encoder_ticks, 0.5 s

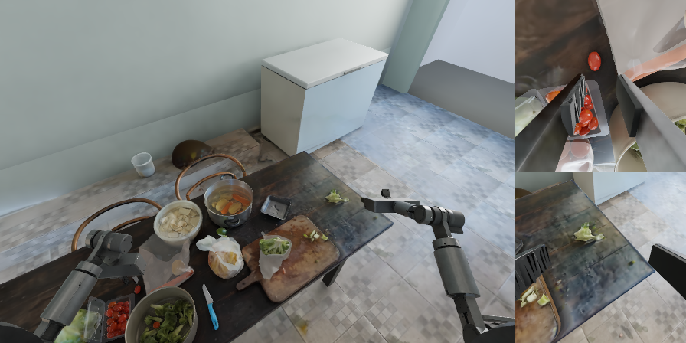R joints 108 -69 -71 -76 12 52 -9, 712 -500 265, 73 1 -68, 1 -100 -1, 96. L joints 77 86 -95 -76 2 94 -15, 433 495 111, -4 -2 -100, 8 -100 2, 29. Torso joints 340. Base. Camera 61 -1 1090, 71 0 -71, 0 -100 0
3275,1261,1240,1184,2189,2645,1948,96,2920,3021,963,1179,2076,3115,1872,29,340,0,0,2048

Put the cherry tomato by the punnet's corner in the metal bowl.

3275,1261,1240,1184,2189,2645,1948,96,2907,2998,970,1336,2054,2976,1928,29,340,0,0,2048
